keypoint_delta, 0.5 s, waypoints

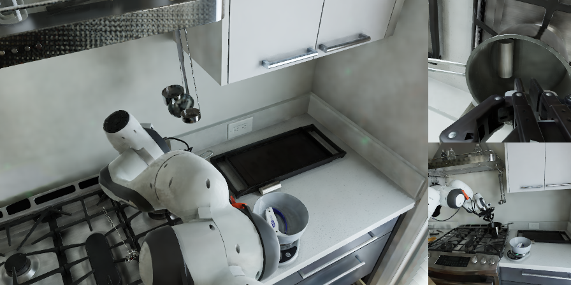R -185 839 825, 14 92 37, -73 35 -59, 14. Camera 1035, 0 64 76, 100 0 0

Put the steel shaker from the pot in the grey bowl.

R499509521509497504504502498
